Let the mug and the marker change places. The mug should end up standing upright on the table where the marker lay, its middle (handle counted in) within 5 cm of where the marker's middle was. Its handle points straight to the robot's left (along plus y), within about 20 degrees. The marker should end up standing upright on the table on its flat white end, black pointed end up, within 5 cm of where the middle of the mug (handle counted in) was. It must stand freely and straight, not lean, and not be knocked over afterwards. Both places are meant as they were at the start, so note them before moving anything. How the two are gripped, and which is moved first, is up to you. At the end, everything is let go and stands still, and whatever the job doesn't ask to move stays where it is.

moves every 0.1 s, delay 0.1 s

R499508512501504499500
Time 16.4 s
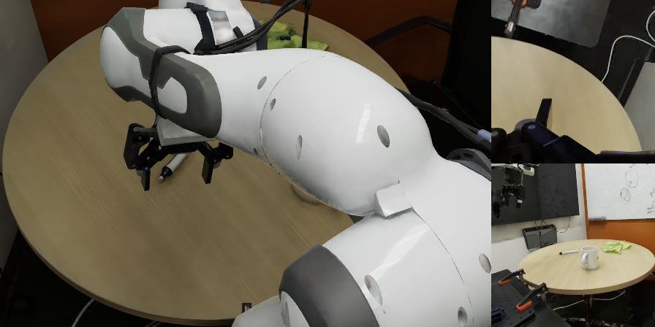C550 R476706411486596477407479469088e534611321

R497516524502508499500
R496524535503511498500
R497529540502514497500
R498529539502514496500
R497528541502514496500
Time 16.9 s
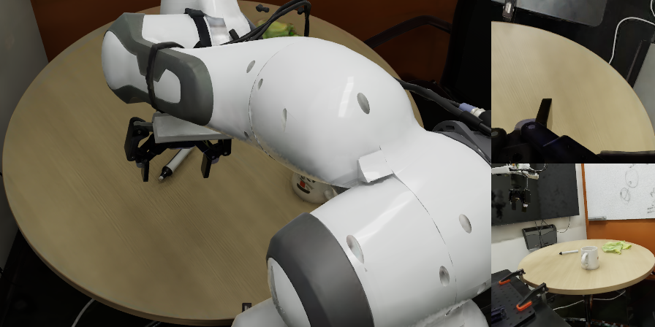C550 R474713420484597483404481479088e531609328

R496526543502514496500
R495525545502514495500
R496526547502514495500
R495527548502514495500
R495527548502515495500
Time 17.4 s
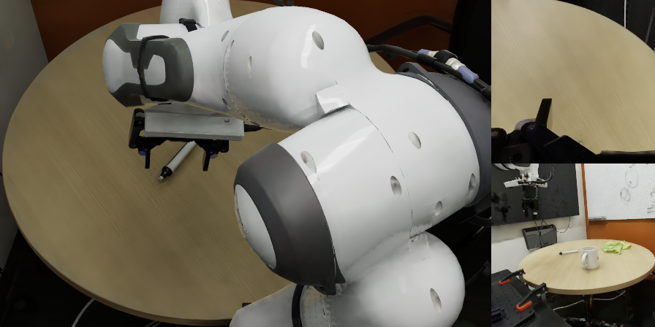C550 R473723435485598489401484495088e525607343

R495527547501515495500
R495527547501515495500
R495526546501514495500
R494527547501514495500
R494528547501514496500
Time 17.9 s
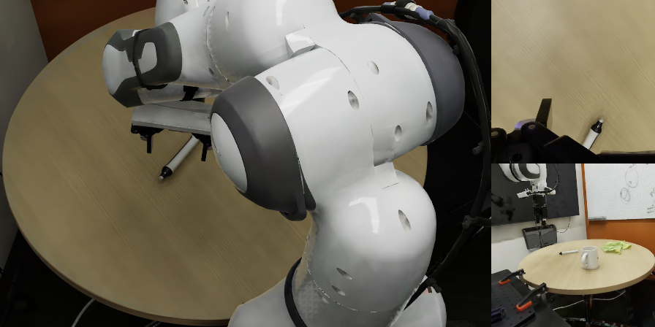C550 R472733450489599493401490511088e521608360

R494524542501513496500
R494525542501513496500
R495525544501514496500
R496520537501511497500
R497521538501511497500
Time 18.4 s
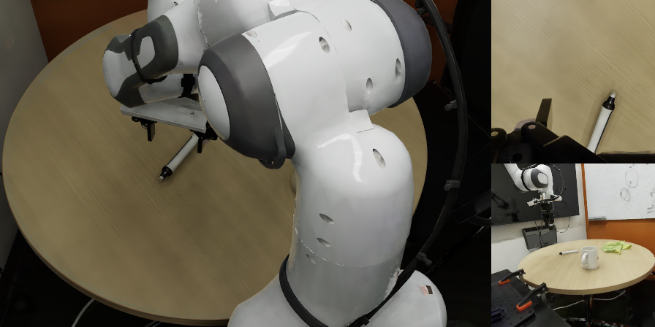C550 R469742463492600496404494526088e517612375

R497523540501512496500
R497523542501513496500
R496524541501513496500
R496519531501509497500
R495517528501508497500
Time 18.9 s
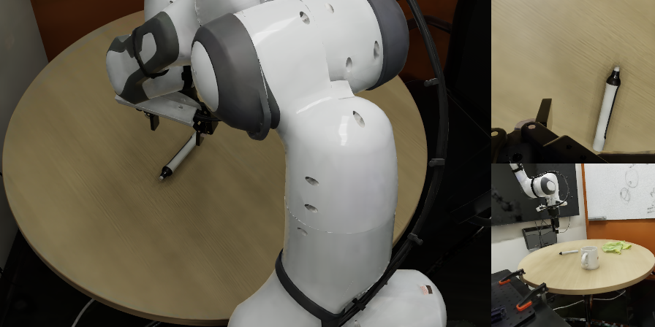C550 R469750475495600498408497539088e515618387

R496514525501508497500
R497511523501507497500
R497510521501506497500
R498509518501505497500
R499508516501505497500
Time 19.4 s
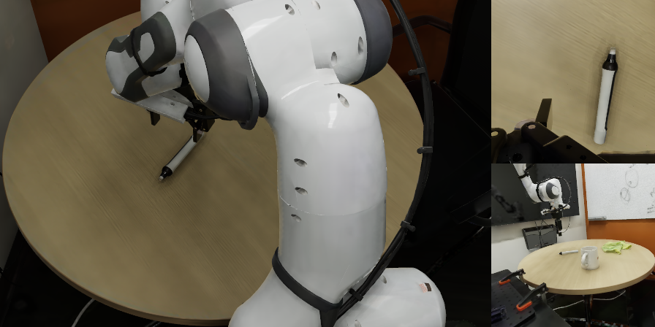C550 R468754481497600499411498545088e513622393

R499507514501505497500
R500506513501504497500
R500506513500504498500
R500506513500504498500
R500505511500503498500
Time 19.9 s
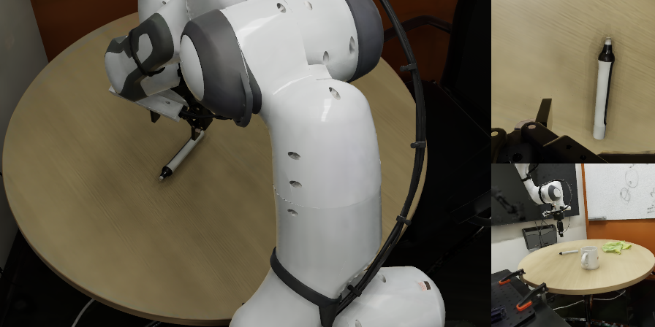C550 R467757485498600499413498549088e511625396

R501503508500503498500
R501502505500502497500
R501500504500502497500
R501500503
R502499503
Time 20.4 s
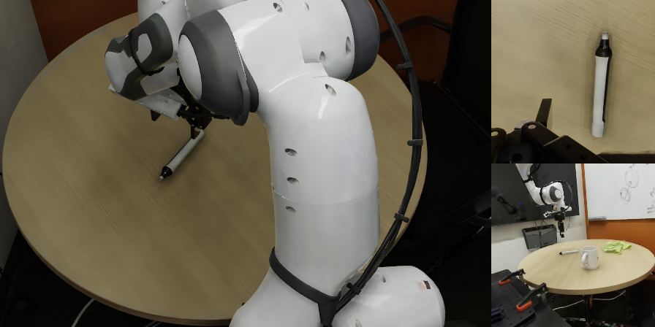C550 R467758486499600500414499550088e511626398

R502500502
R502500501
hold
hold
hold
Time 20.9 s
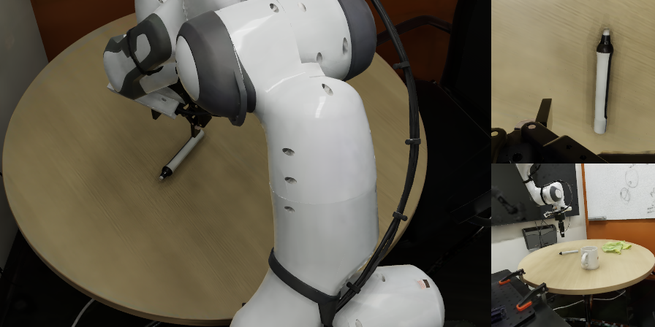C550 R467758487500600499414501551088e510626398

hold
hold
R499513506500499501482
R499527512500499501482
R499526512500499501485
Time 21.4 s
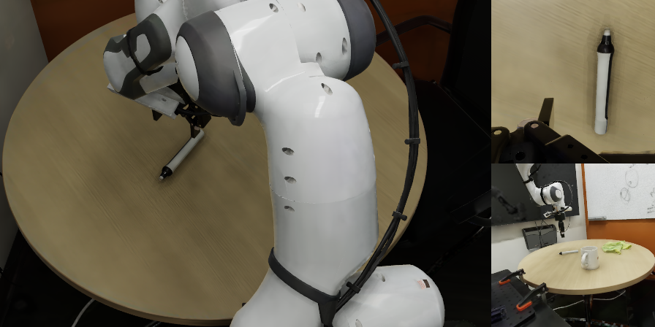C550 R467759487501600499414501551074e510628400

R498534518501499501477
R496538522502499501482
R496529519502499501485
R495531519502498501492
R495532519502498502500
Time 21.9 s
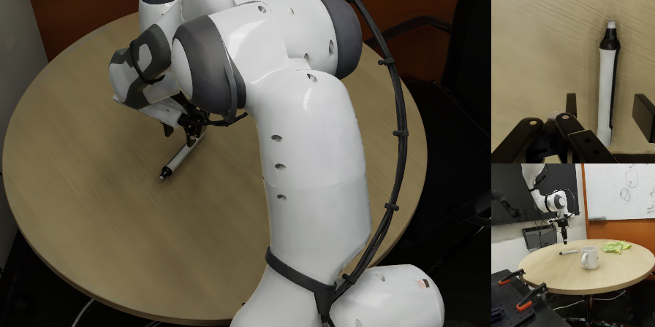C550 R468771491502600497414503551051e508635406

R495524516502498502500
R496525514502498502500
R496524512503498502500
R497520510503498502500
R497519508503498502500
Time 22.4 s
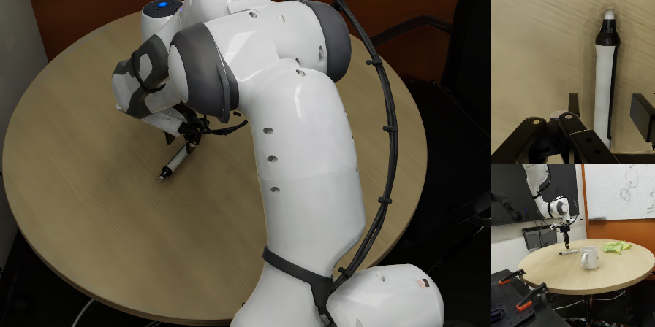C550 R467780494501600497414502552048e506642411

R498516507502498501500
R498514507502498501500
R498510507502498502500
R497510506502498502500
R498510506502498502500
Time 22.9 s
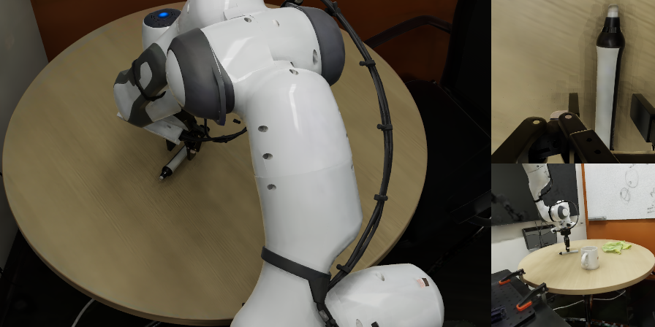C550 R467785495502600497414503552048e505645413

R498510505503498502500
R498508505503498502500
R498507504502498502500
R499506504502498502500
R499504505502498502500
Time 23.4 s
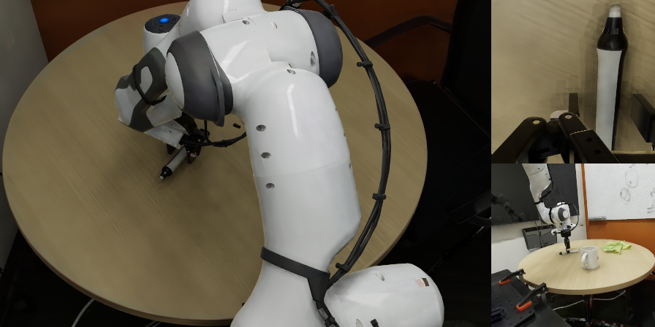C550 R467788495501600497414503552048e504647414

R499503505502498502500
R498502505502498502500
R498501504502498502500
R498501504502498502500
R499501504502498502500
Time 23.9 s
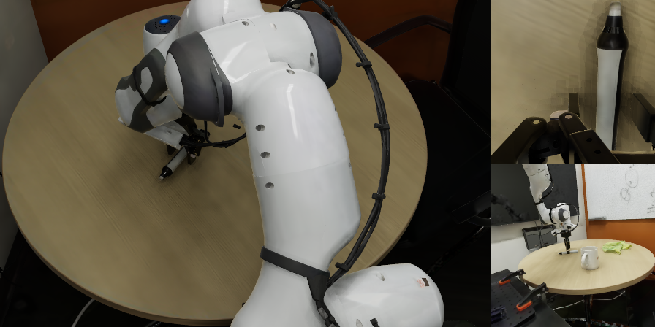C550 R467789495501600498414502552048e504648415

R499501503
hold
hold
hold
hold
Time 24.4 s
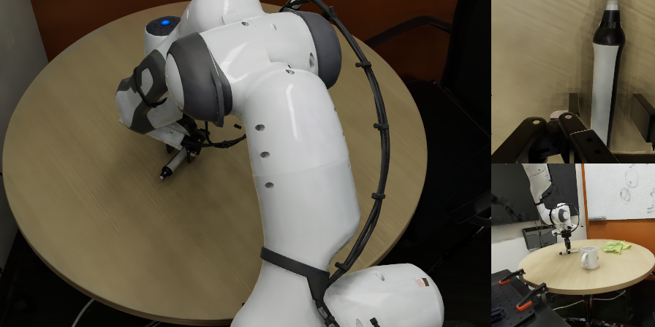C550 R466789497500600500413501550048e504648415

R500500498
R500500498
R501500498
R501500498
R501500498
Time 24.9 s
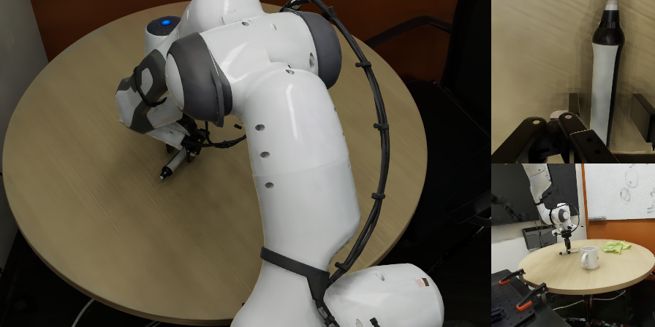C550 R466789497500600499413500550048e504648415

R500499498
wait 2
R500499499500500500460
R500499499500500500460
R500498499500500500460
R500498499500500500465
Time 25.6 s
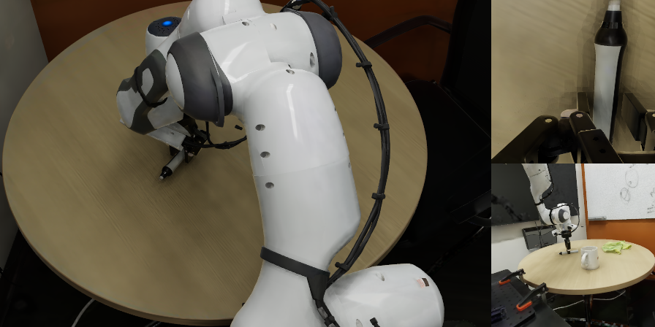C550 R467789496500600499414500550024e504648415

R500498499500500500476
R500498499500500500481
R500498499500500500481
R500498499500500500481
hold
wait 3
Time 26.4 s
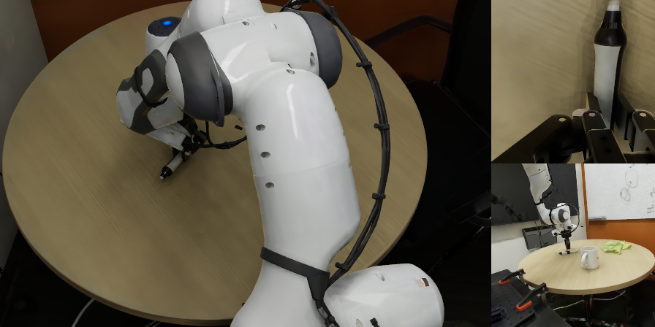C550 R467789496500600499413500550019e505648415

R500492500500495500490
R500485500500491500490
R501480499500483500490
R504478497500478499490
R508479494499474498490
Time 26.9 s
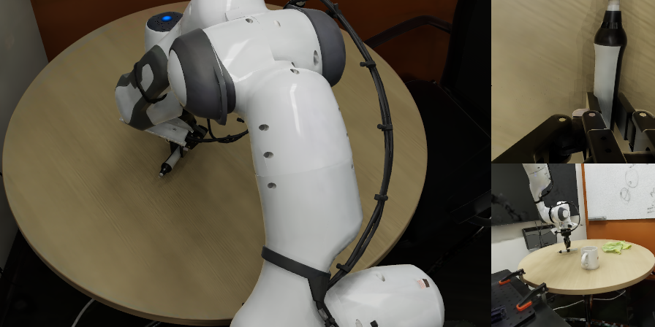C550 R465784497498600501408498538019e506645414

R512481491499473497490
R515484488499472497490
R517486486499472497490
R518489484499471498490
R519491483499471498490
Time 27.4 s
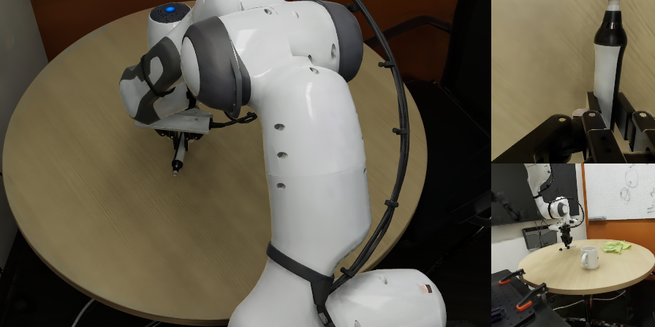C550 R469779493498600500400498504019e511640411

R519493484499472498490
R519495484500472498490
R518497485500472498490
R517498486501471499490
R517499487501471499490
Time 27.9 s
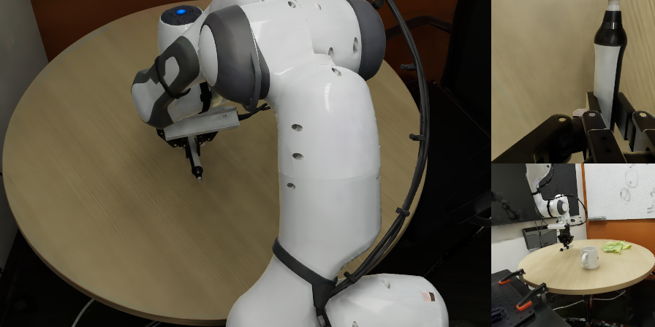C550 R474777487499600498405499468019e516635409

R517499488502472499490
R518498488502472499490
R517498488502472499490
R517497488501472499490
R517497489501472499490
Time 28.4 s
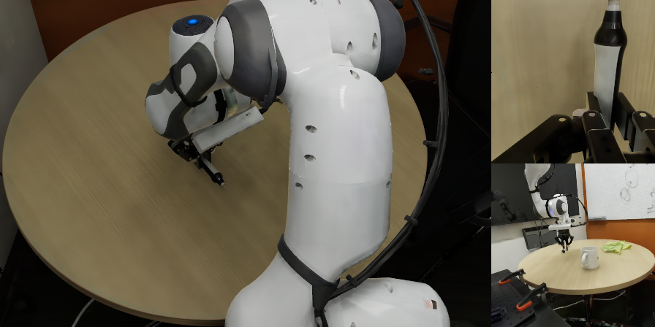C550 R480778481500600498423499437019e521632407

R517497490502472500490
R517498491502472500490
R517500490502472500490
R516501490502472500490
R515503491502472500490
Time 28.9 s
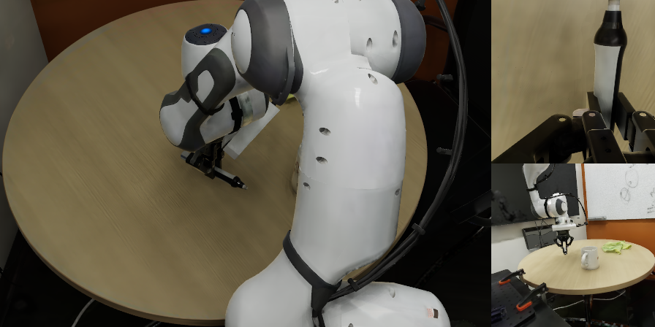C550 R486778475500600498450498413019e526630405

R514505493502472500490
R512508495502472500490
R511511497502472500490
R507514501502473500490
R504515504502476500490
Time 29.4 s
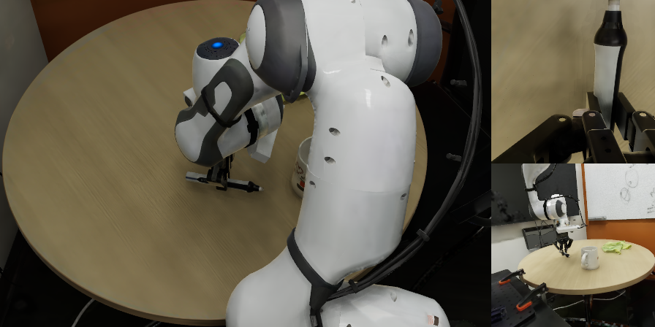C550 R491781470501600499484499401019e529630405

R501516506501480501490
R499516508501487501490
R498516510501492501490
R498515511502495501490
R499512513502497501490
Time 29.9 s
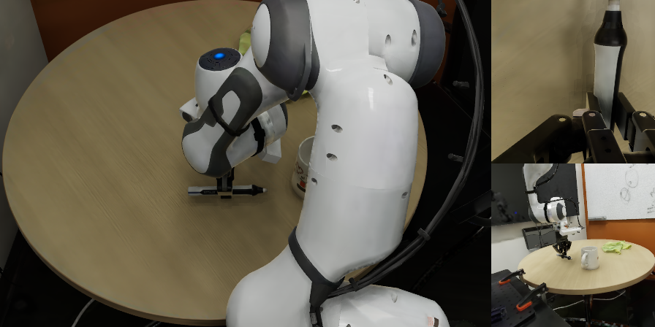C550 R491785468501600499501499400019e530631406

R500512514
R501512514
R501511515
R501509515
R500508515
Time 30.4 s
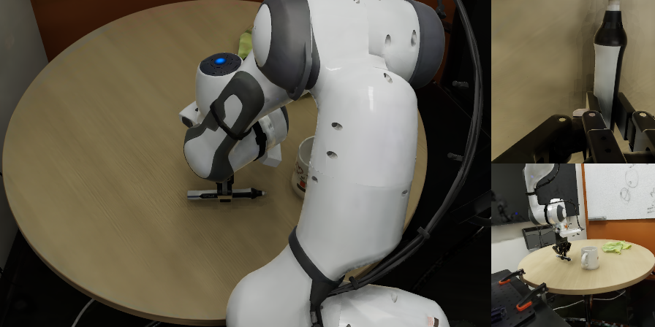C550 R491786468500600499503499400019e531633407

R500507515
R500507515
R500507513
R499506510
R498504505
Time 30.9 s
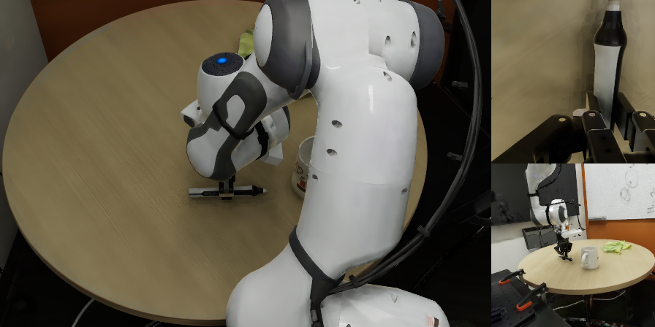C550 R491788471500600500503500400019e531634409

R498501502
hold
R500498499
R501498499
R502498499
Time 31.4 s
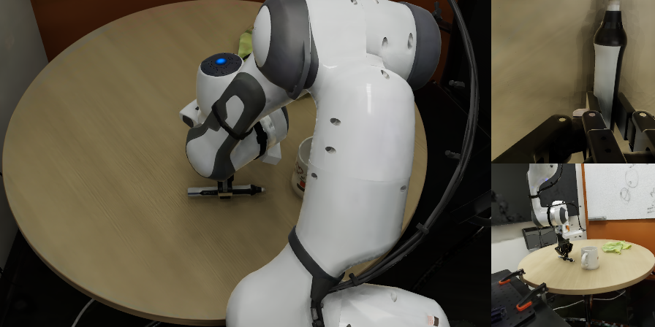C550 R490789472500600500504500400019e531635410

R502497499
R501497499
R501497499
R501497499
R501497499
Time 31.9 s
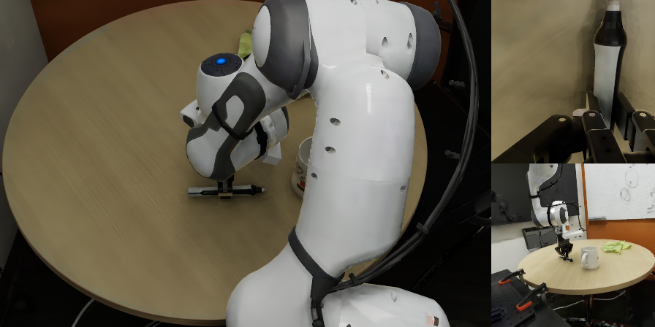C550 R490789472500600500503500400019e530635410

R501498498500500499525
R501498498500500499525
R501499497499500499525
R501500497499500499516
R502500496499500499507
